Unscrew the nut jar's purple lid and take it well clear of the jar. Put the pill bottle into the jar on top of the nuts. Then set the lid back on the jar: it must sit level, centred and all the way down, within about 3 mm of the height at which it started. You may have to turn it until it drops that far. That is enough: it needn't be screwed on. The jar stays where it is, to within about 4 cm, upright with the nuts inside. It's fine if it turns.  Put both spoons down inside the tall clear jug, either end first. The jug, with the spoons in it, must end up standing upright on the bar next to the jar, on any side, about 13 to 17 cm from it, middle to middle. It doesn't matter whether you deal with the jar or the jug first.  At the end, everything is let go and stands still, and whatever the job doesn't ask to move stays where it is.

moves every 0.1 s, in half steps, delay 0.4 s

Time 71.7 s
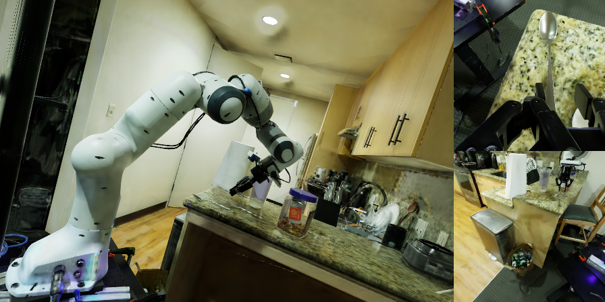C505 R523569509438578499499501600036e485484429

R491556502
R495548503
R498540501
R499532502
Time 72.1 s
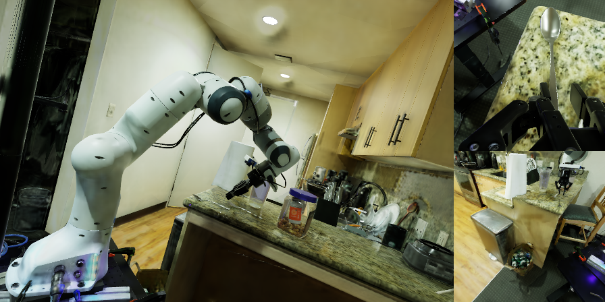C505 R520576508437578498499502600028e485484429

R502530501505498497500
R504532501505498495500
R506534502505498495500
R506536502
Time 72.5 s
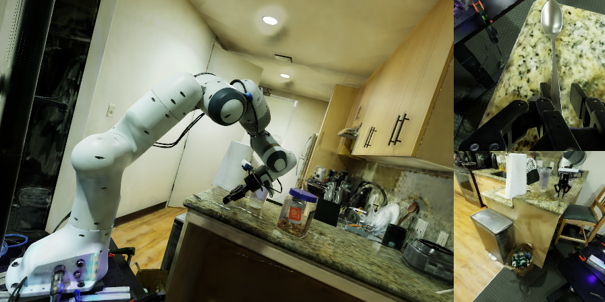C505 R519581509437578498499502600028e486485429

R504530501
R504524501
R506520500
R506518500
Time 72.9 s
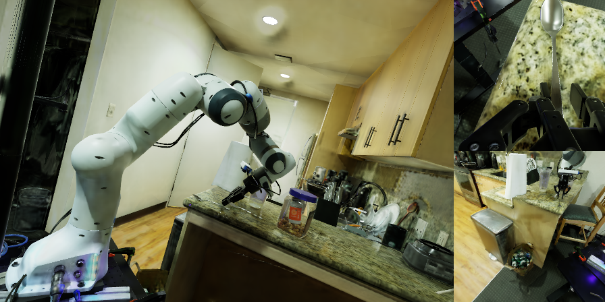C505 R519583509437578499499501600028e486485429

R506518500
R504514499
R500508500
R499506502
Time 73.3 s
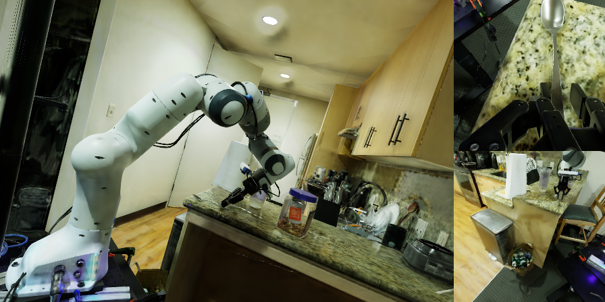C505 R519585509437578499499501600028e487485429

R499506502
R499504502
hold
R499504502498502499472
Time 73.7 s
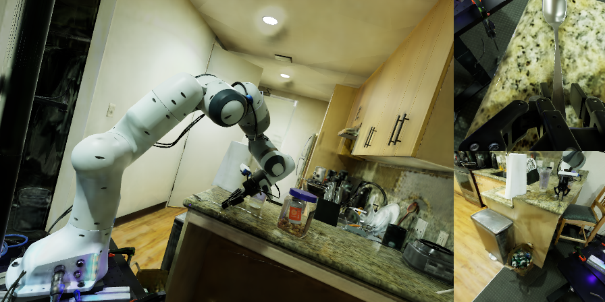C505 R520585509438578499498500600028e486485430

R499504502498502499472
R498504499498502499474
R497504495498502501484
R498504493498502501488
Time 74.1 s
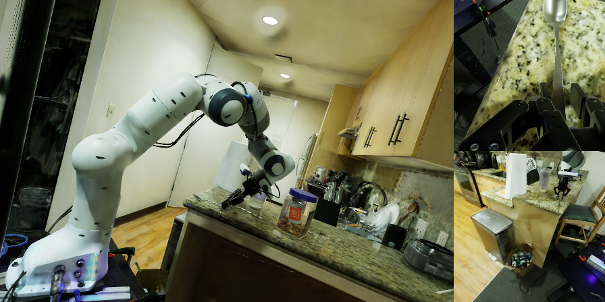C505 R520585509438579499498500600026e486485430

R498504493498502501488
R498504493498502501488
R498504491
R498504493
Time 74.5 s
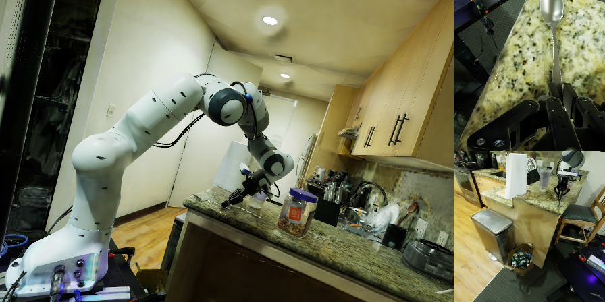C505 R520585510439579499498499600012e485484430

R498504493
R498504493
R498504491
R498504493
R498504493
R498504493
R498504493
R498504493
R498504491
R498504493
R505456497499500496490
R510408503500498492490
R528366520505492474490
R540336536511486459490
R547324548512482447490
R552328552514478440490
R557338557515478438490
R561350558515478438490
R563356559517478438490
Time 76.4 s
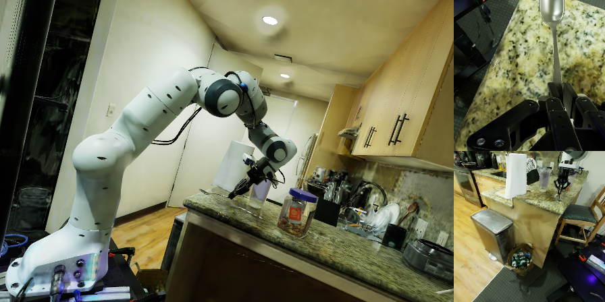C505 R527568514453588502494495600012e478478430

R565360559517478438490
R565360557517478438490
R565358557517480438490
R565358559517480438490
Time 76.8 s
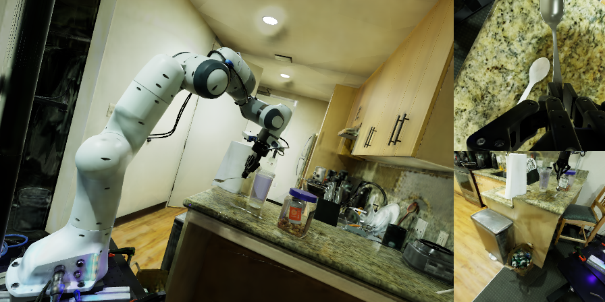C505 R536545524486599507480491598012e466471431

R565358559516480440490
R569364565517478438490
R575370568517478438490
R589402582517478436490
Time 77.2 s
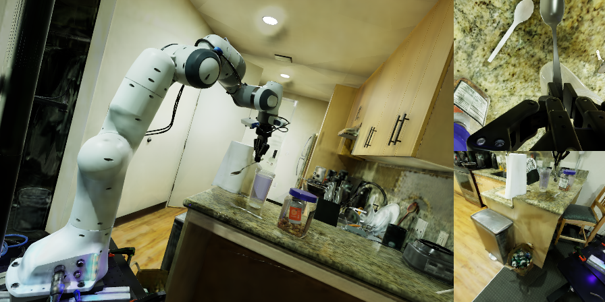C505 R547524533518597517467490594012e459468430

R600430596517480436490
R575466574512486458490
R546496550508494479490
R526502526505498495490
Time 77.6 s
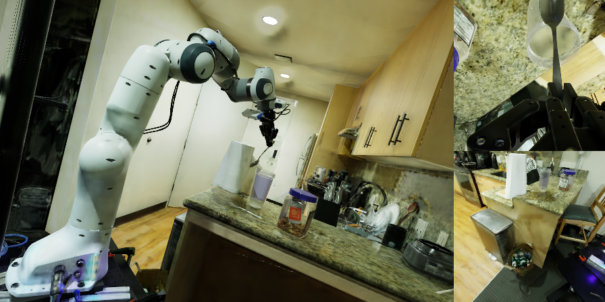C505 R558504544548583530454495588012e456467430

R517494513
R512490508
R511490505
R509496505
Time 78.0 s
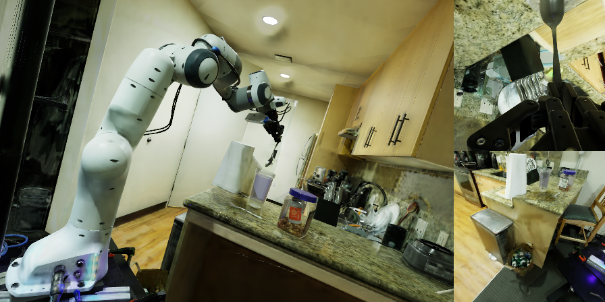C505 R565501552560571537446501584012e458468432

R507502504
R503504503
R499504502
R496502501
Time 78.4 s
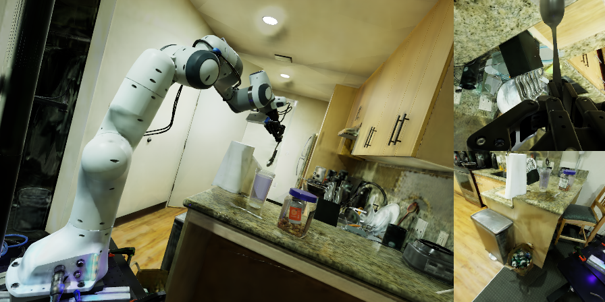C505 R566499553560570538447500585012e459469433

R495500496
R495500495
R498500493
R500500494
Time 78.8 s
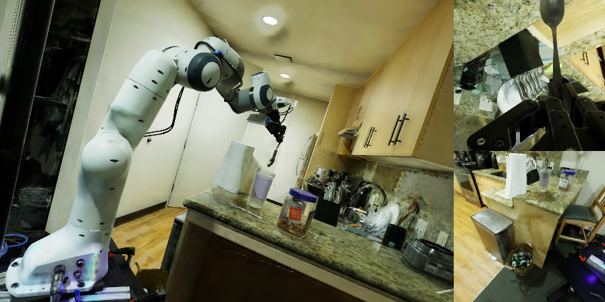C505 R567500554560570538447499585012e460469433

R500500494
R499500496
R499500496
R499500496
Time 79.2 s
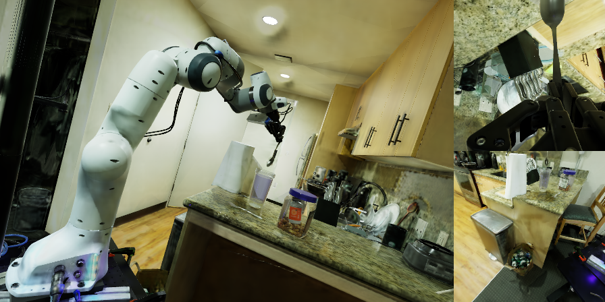C505 R567500554560571538447499585012e460469433

R499500496
hold
hold
hold
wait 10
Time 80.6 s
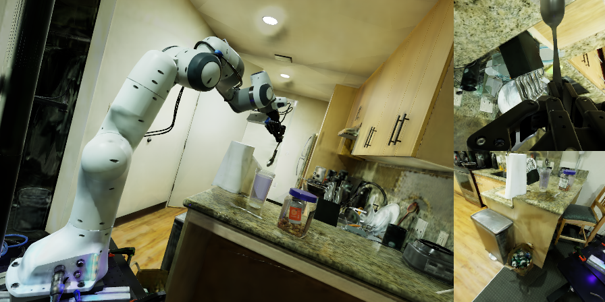C505 R567500553560571537447500585012e460469433

R501528502
R501558502
R501580502
R503590503
R505594504
R505590504
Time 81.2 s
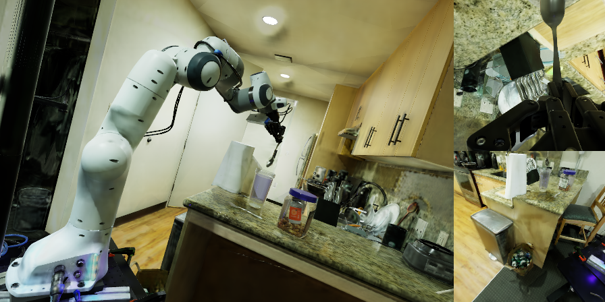C505 R566504553559572536447500585012e460469433

R504590507
R503592511
R505588514
R504562518
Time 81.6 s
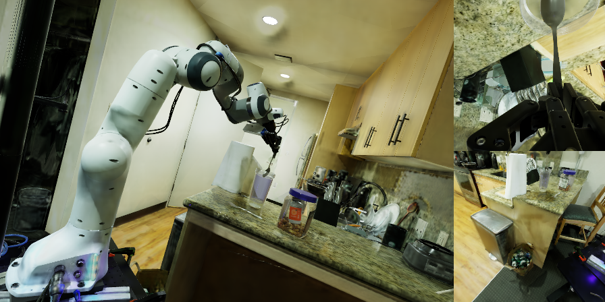C505 R566517552559572535448501585012e461469433

R503554519
R502544521505498497490
R502544523
R502540523505498497490
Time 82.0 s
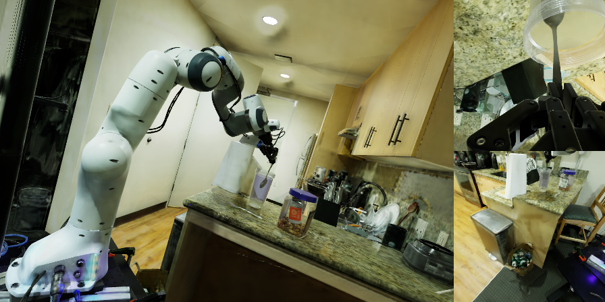C505 R566530550560572535448501586012e462470433

R502536523506498500490
R502530523506498500490
R502524523506498500490
R502522523505498497490
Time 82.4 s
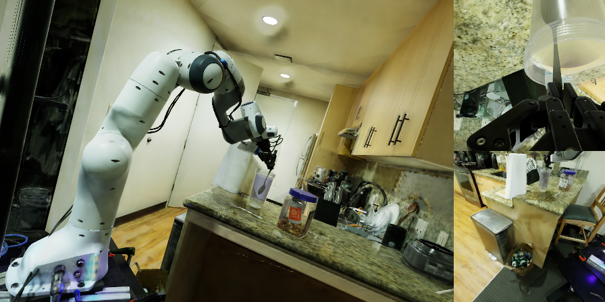C505 R566537550560572534449502586012e463471433

R502522523505496497490
R502522523505496497490
R502520523506496500490
R502514523506496500490
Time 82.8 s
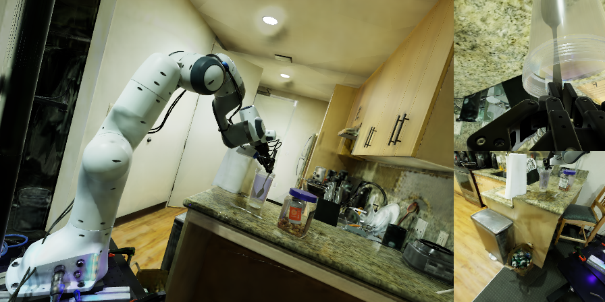C505 R566541550560572534449502586012e464471434

R502510523506498500490
R502506523504498499490
R502504523505498497490
R502504523505496497490
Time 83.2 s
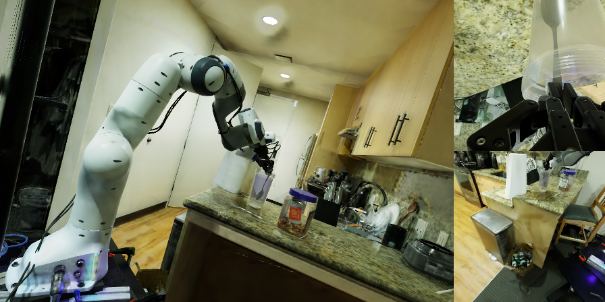C505 R566543550560572534449502586012e465472434

R502504523504496499490
R502504521
R504502516
R505498512
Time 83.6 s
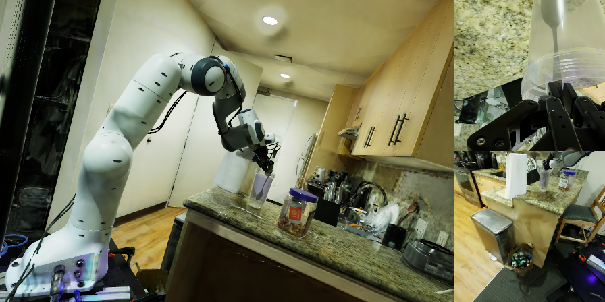C505 R566543551560572535448501586012e465472435

R506496508
R505496504
hold
hold
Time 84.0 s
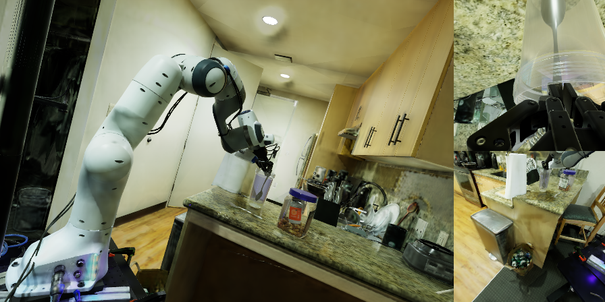C505 R566544553560571537447501585012e465472436

hold
R498500499500500500514
R498500499500500500509
R498500499500500500509
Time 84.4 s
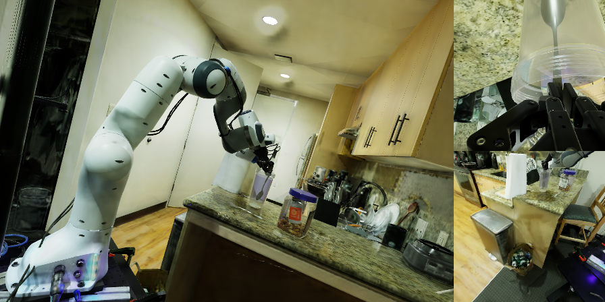C505 R567544553560571537448500585012e466473436

hold
hold
hold
R488466492
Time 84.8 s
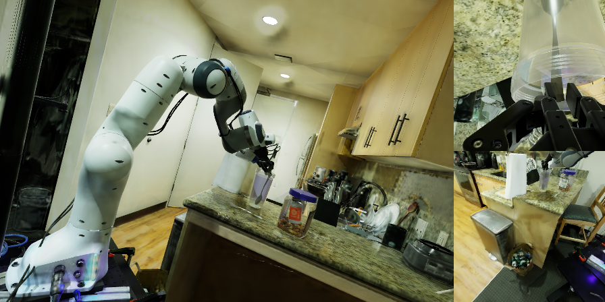C505 R567544553560571537448500585021e466473436

R479430486
R455412461492494500537
R432410436482486497537
R416452411460472495535
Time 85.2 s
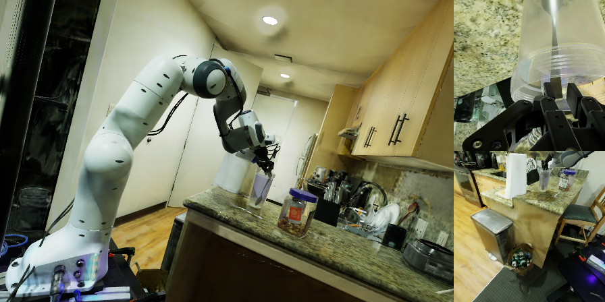C505 R567543553560571537448500585021e465472435

R407498394441458494526
R415538402429448493516
R428558416425442492507
R440566432425440494500
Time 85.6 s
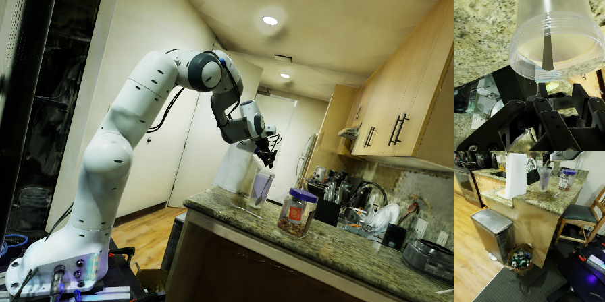C505 R562530551558571539442503581042e459469432

R447566442425440494500
R452562448425438494500
R455558451425438494500
R457556453425436492500
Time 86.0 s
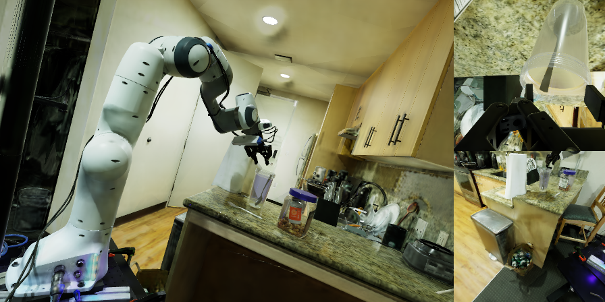C505 R552535541553580529423530556058e451465429

R460556458424436492500
R459558460424436492500
R461558462425436492500
R462556463426436490500
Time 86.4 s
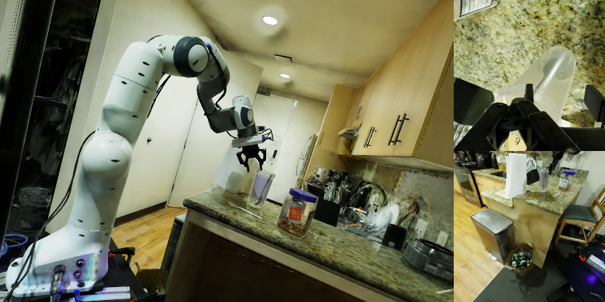C505 R545544536548586515413546515058e450465429

R465554461426436490500
R465552459426438490500
R465550459426438490500
R465550461426438490500
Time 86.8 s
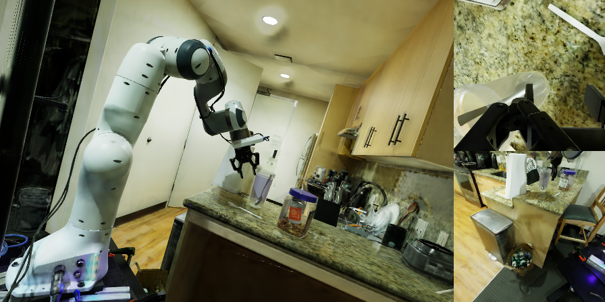C505 R539553532550587500417547469058e450465431

R465548461426438490500
R465546461426438490500
R465546461426438490500
R477528469446456492500
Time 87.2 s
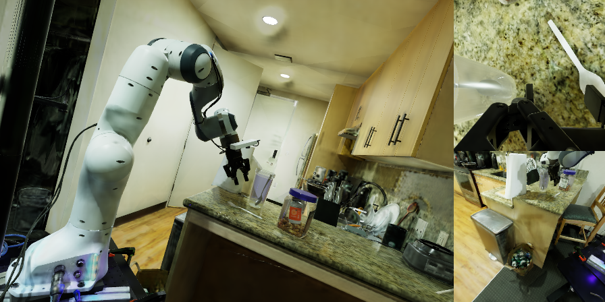C505 R534561527556582487436532430058e451466434

R487512478467474493500
R498496483483488495500
R504488486489494495500
R504488486493498496500
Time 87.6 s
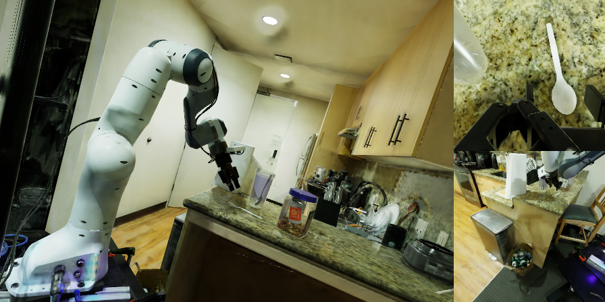C505 R529570524564574479462506408058e452467436

R504488486493500494500
R501490490495500496500
R500492494
R499494496
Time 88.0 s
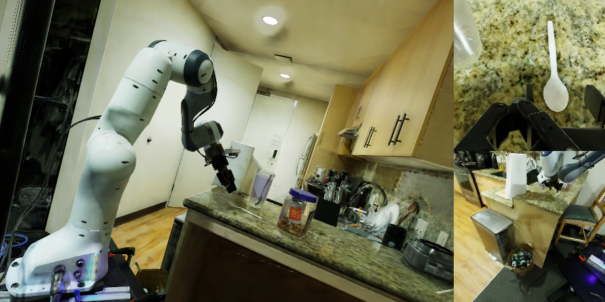C505 R528571523565572478467501406058e452467437

R503494497
R503496497
R503498497
hold
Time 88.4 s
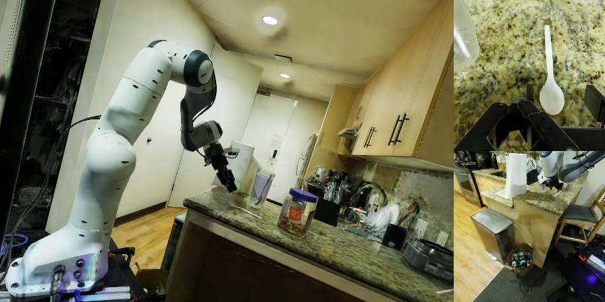C505 R528570522567571476467500406058e451467436

hold
hold
hold
R504526499500498500494
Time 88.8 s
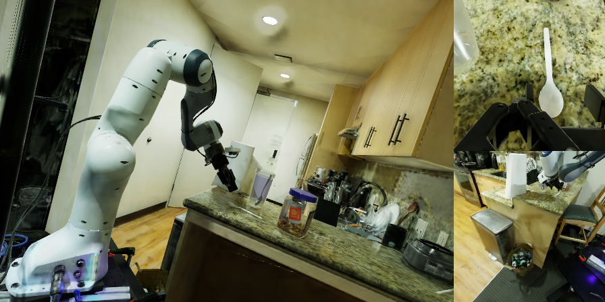C505 R529569521567571476467500406058e451467436

R509546496500498500494
R513558497502498501495
R514566502
R514566508506500502500
R513560512508500502500
R511552513508500502500
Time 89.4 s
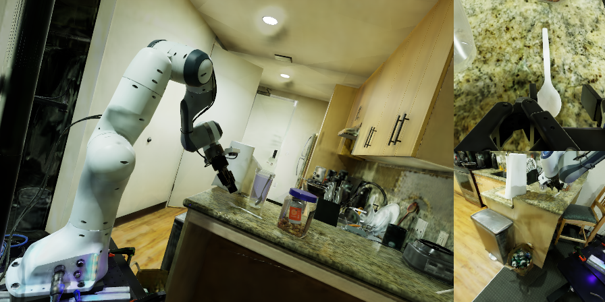C505 R529572520568569475468498405052e452468437

R508544515508500502500
R506534514508502502500
R505532514508502502500
R504534516508502502500
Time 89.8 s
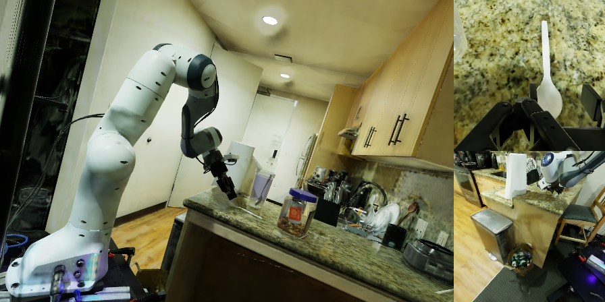C505 R531578519568569475468497405052e455469438

R506536516508500502500
R504536516508500502500
R504532516508500502500
R502526515508500502500
